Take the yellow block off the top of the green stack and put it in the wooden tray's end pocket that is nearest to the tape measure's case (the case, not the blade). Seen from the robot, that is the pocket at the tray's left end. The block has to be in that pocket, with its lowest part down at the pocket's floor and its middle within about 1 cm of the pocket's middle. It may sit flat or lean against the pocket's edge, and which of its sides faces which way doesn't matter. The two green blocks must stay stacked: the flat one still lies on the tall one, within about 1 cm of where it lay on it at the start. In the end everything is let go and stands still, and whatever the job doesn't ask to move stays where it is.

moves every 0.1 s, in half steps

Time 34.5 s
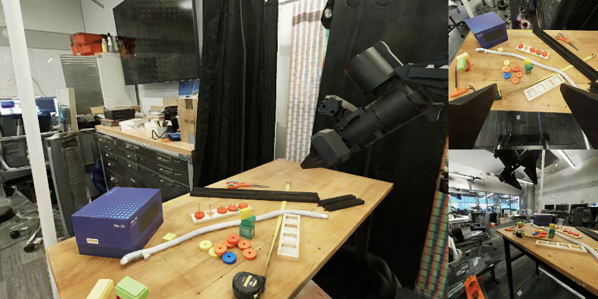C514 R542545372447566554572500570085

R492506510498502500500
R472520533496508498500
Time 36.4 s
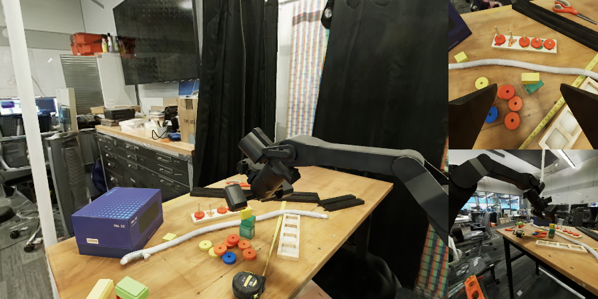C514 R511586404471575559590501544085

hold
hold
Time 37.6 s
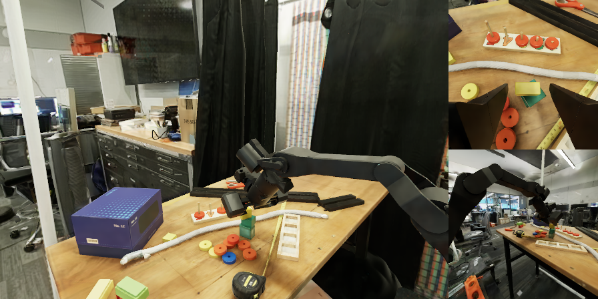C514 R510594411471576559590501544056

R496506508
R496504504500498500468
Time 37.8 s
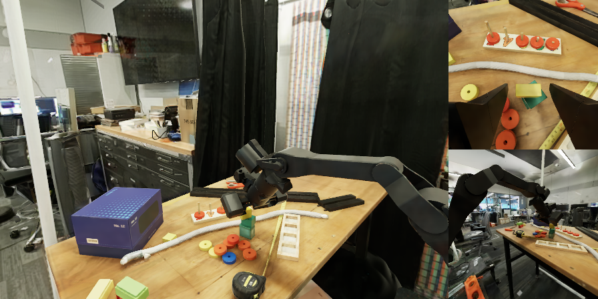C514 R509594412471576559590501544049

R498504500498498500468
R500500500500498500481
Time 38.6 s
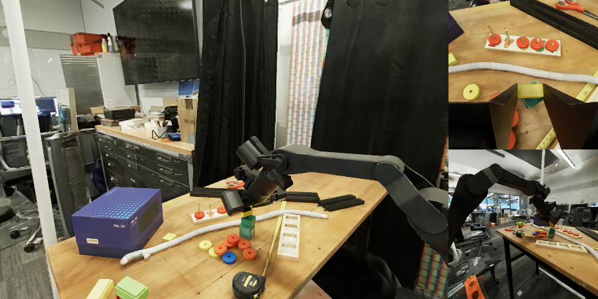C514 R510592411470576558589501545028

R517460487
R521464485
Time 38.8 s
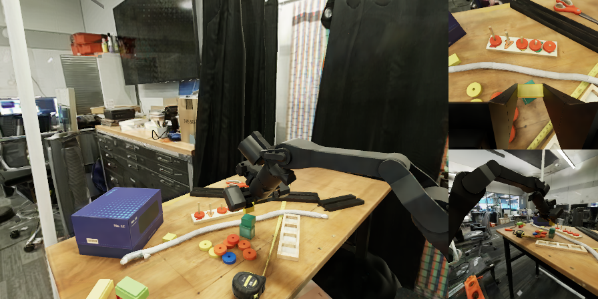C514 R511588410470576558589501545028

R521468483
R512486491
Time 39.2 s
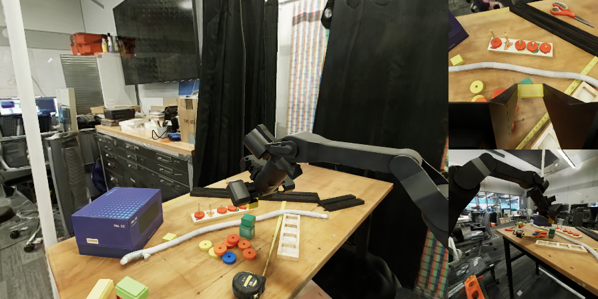C514 R513585408470576558589501545028

hold
R502504500498498500500
R510512497496488498500
R522524491496476494500
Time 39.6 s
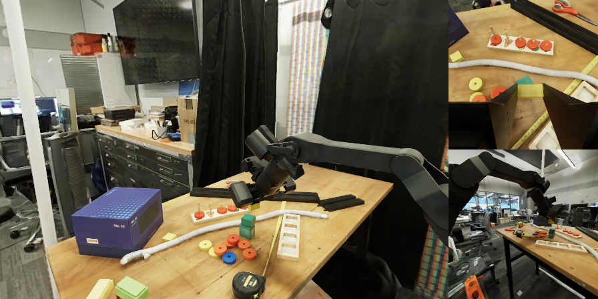C514 R515586408468577555587500549028

R531534484495466490500
R537538478494458492500
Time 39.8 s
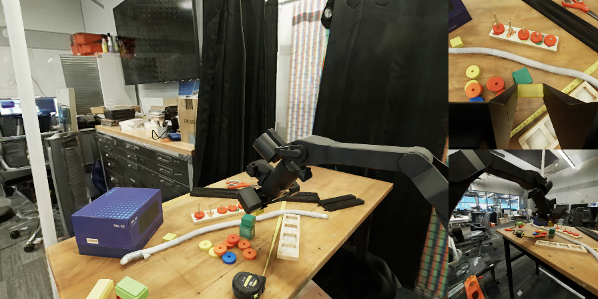C514 R519590406464579549580499560028

R544540470496452494500
R548542462498450496500
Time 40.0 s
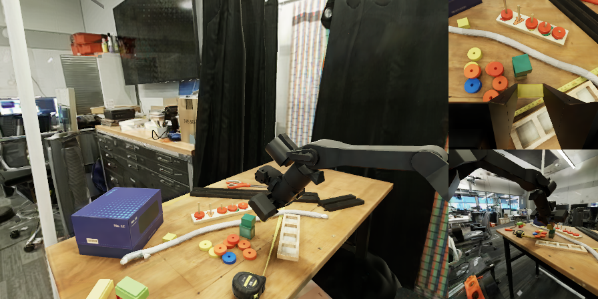C514 R523594403457580541569500572028

R548542454500448500500
R546538452504450502500
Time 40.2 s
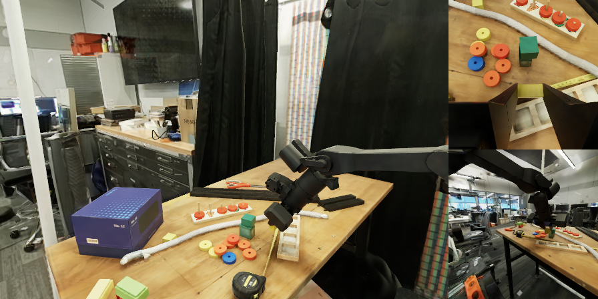C514 R528598398450580533555500584028

R540532452506454506500
R534526456506462506500
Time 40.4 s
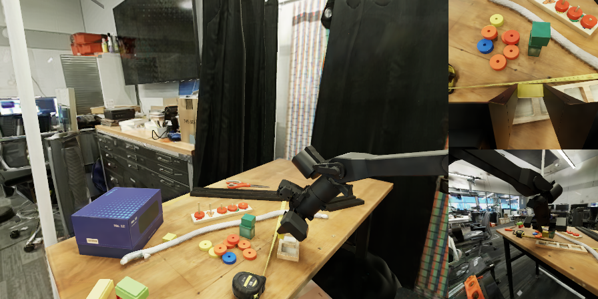C514 R532600393443578526542500591028

R526520465504472506500
R515512479504484504500
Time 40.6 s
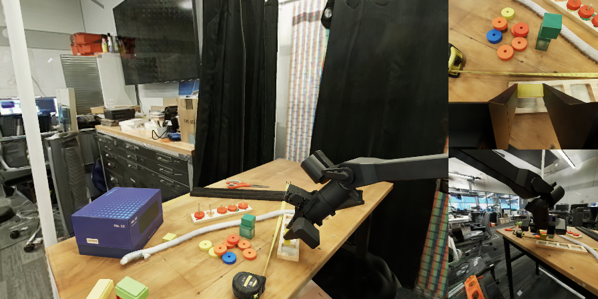C514 R535602390440577522534500594028

R504502490502494502500
hold
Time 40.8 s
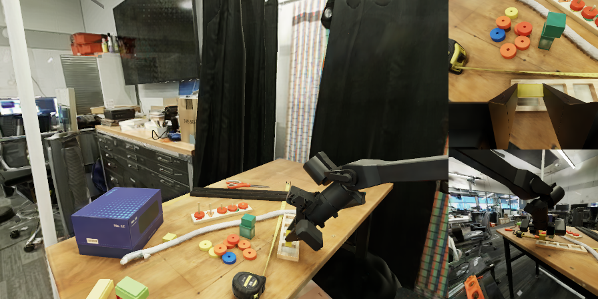C514 R535602390439576521533500595028

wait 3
R500502500
R500506500
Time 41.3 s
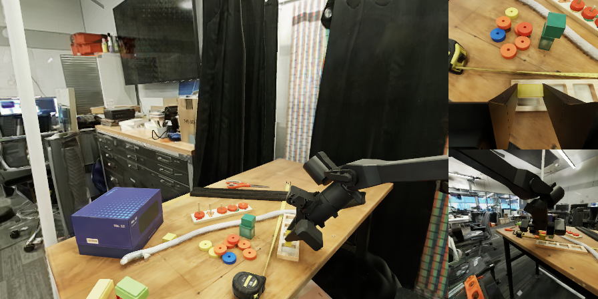C514 R535602390439576521532500595028

R502510500
R500510500
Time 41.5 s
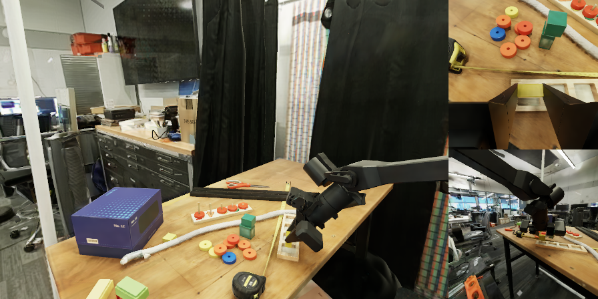C514 R535603389439576521533500595028

R502508500
R500508500
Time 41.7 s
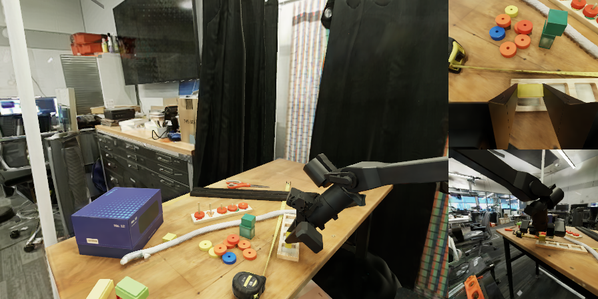C514 R535604389439576521533500595028

R500510500498500498500
R500510500
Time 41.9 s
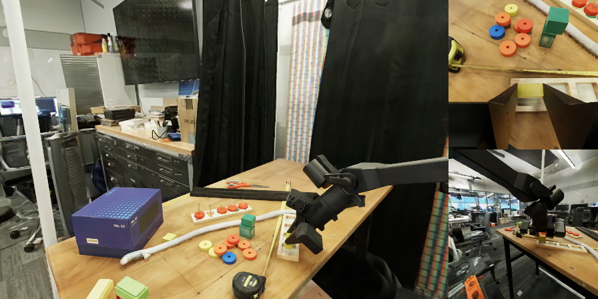C514 R535605390439576521533500595028

R502510502
R502510500
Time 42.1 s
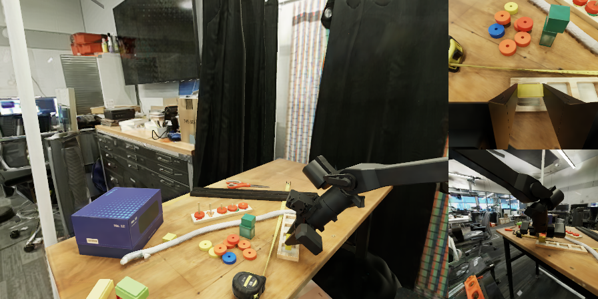C514 R535605389439577521533500595028

R500510500
R500510500
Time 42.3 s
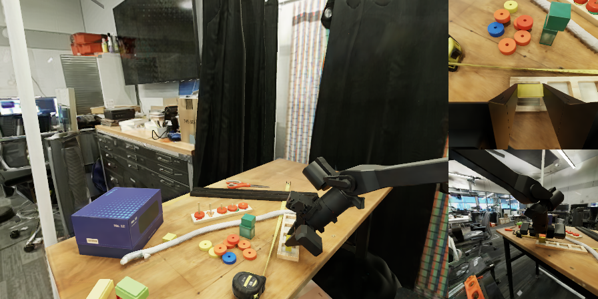C514 R535606390439577521533500595028

R500510500
R500508500
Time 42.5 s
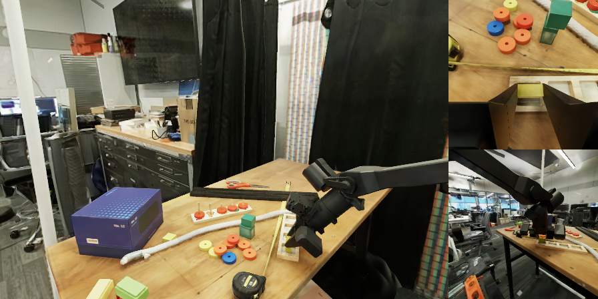C514 R535607390439577521533500595028

R500508500
R500508500
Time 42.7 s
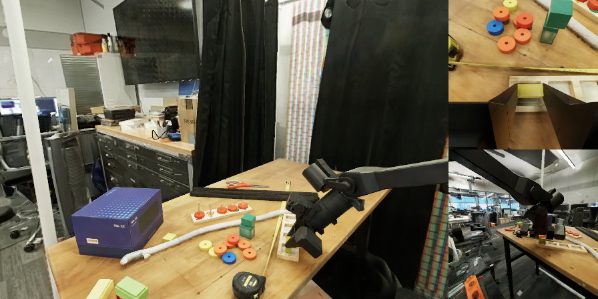C514 R535607390439577521533500595028

R500510500
R500512500
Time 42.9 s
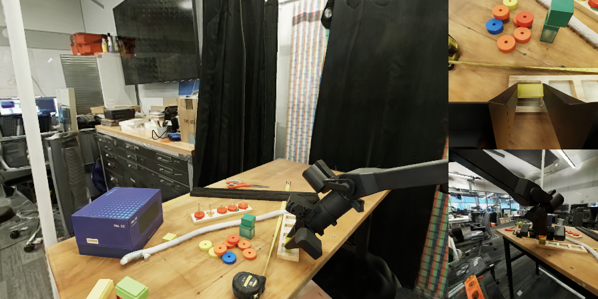C514 R535608390439577521533500595028

R500510500
R500508498
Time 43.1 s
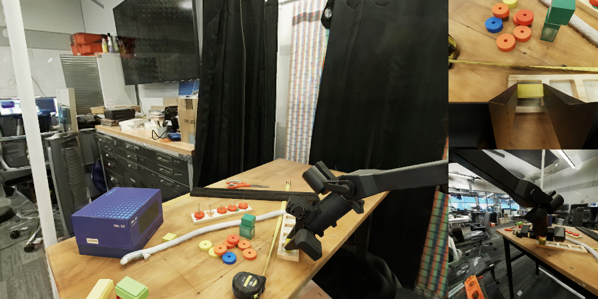C514 R535609390439577521533500595028

hold
hold
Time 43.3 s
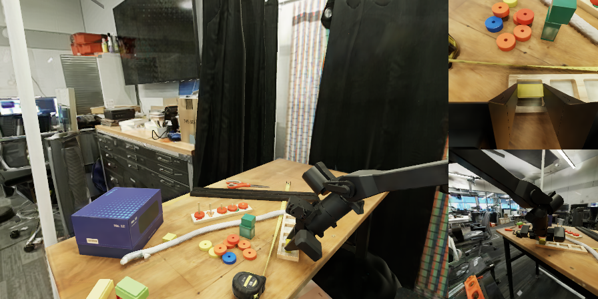C514 R535609389439577521533500595028

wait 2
R502500500498502500514
R500500500498502500512
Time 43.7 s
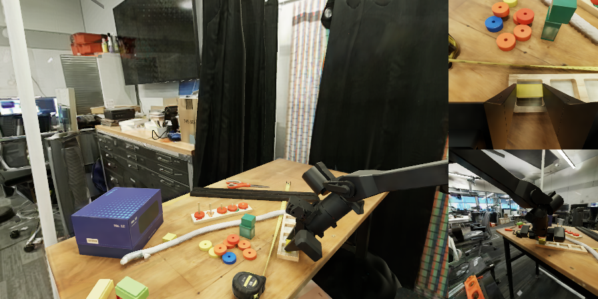C514 R535609389439577521533500594038

R500500500500500500508
hold
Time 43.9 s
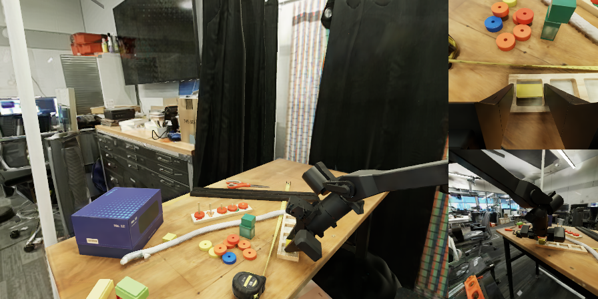C514 R535609389439577521533501594040

hold
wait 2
R504480498
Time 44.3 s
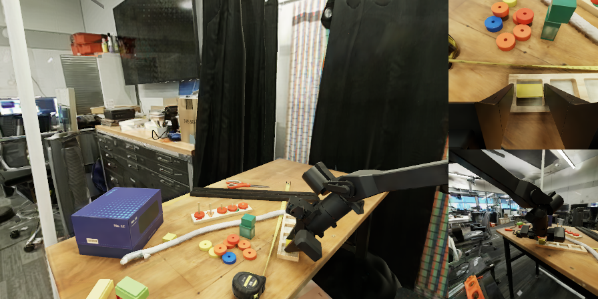C514 R535609389439577521533501594040

R508460498
R514434497502500500511
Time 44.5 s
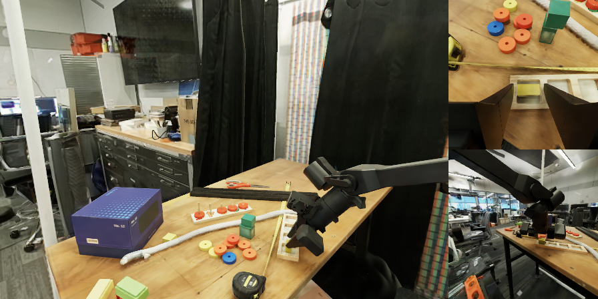C514 R536604389440577521533501594042

R520422493502500500511
R520430491500500500516
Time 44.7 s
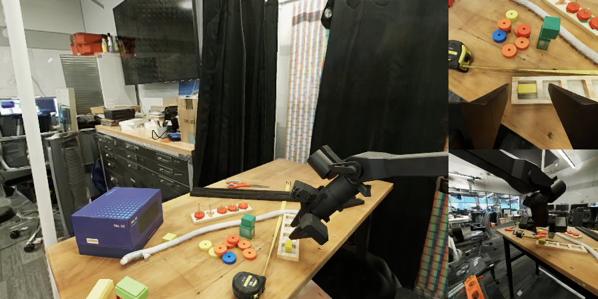C514 R538597389440577521533500594054

R518442493500500500509
R510470497500500500507
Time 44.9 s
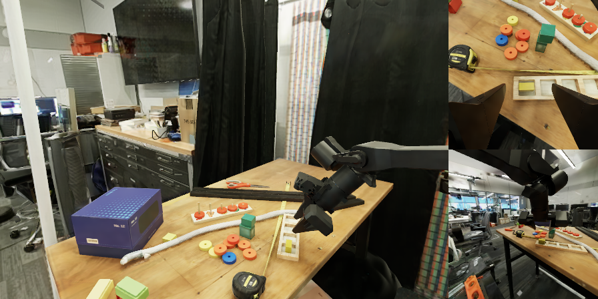C514 R540592388440577521533501594062

R504488498
hold
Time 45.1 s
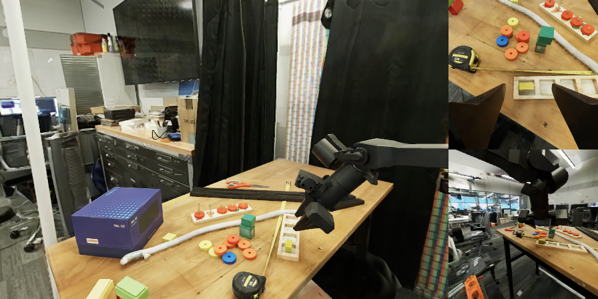C514 R540591388440577521533501594062

hold
hold
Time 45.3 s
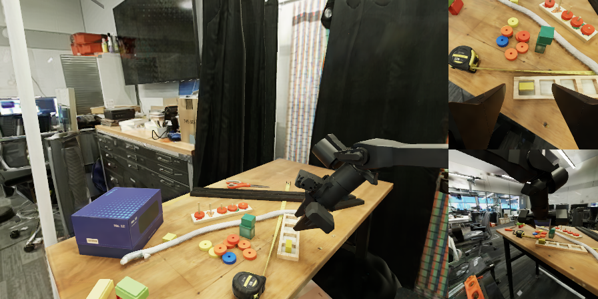C514 R540591388440577521533501594062

hold
hold
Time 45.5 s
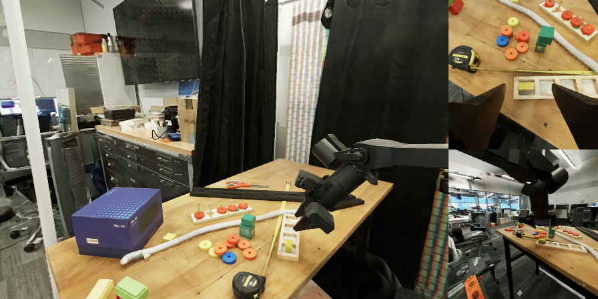C514 R540591388440577521533501594062

hold
hold
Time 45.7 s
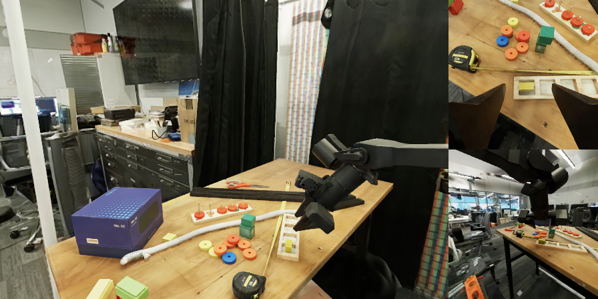C514 R540591388440577521533501594062

hold
hold
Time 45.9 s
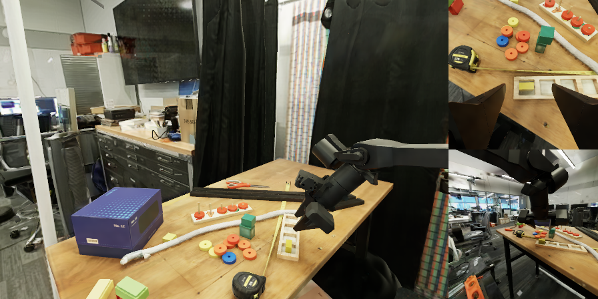C514 R540591388440577521533501594062

hold
hold
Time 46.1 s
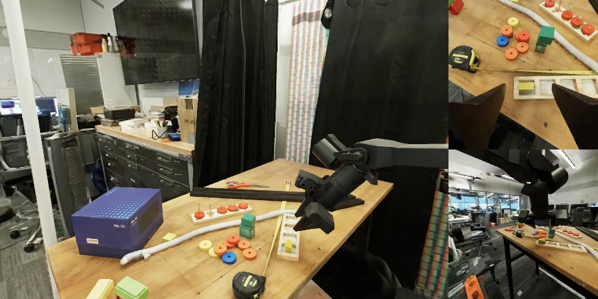C514 R540591388440577521533501594062

done
